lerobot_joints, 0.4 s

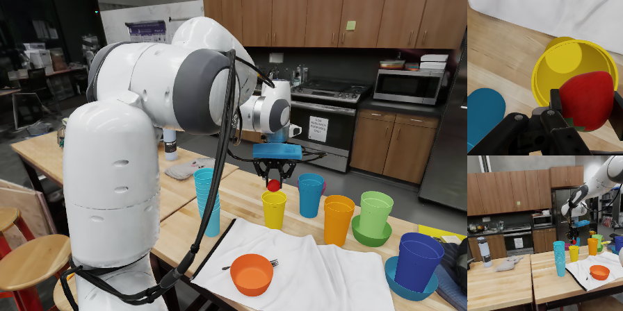R joints -27 9 28 -115 -6 123 -16, 583 0 178, -2 -1 -100, -34 94 0, 42. Camera -131 -300 660, 76 48 -43, 51 -86 -5
{"j1.pos": -26.7, "j2.pos": 9.5, "j3.pos": 27.9, "j4.pos": -114.6, "j5.pos": -5.8, "j6.pos": 123.4, "j7.pos": -16.0, "grip.pos": 48}

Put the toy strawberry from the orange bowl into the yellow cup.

{"j1.pos": -26.7, "j2.pos": 13.2, "j3.pos": 27.7, "j4.pos": -117.8, "j5.pos": -8.2, "j6.pos": 130.1, "j7.pos": -14.6, "grip.pos": 2}
